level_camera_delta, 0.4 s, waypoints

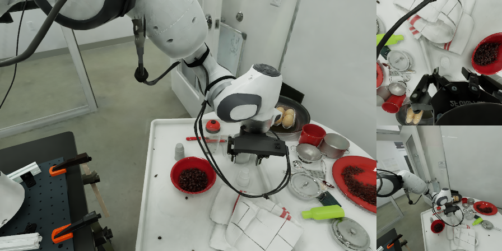R 193 590 501, 1 100 0, -99 1 14, 69. Camera 710, 0 65 76, 100 0 0

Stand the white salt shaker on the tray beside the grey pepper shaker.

R505507501499499501499
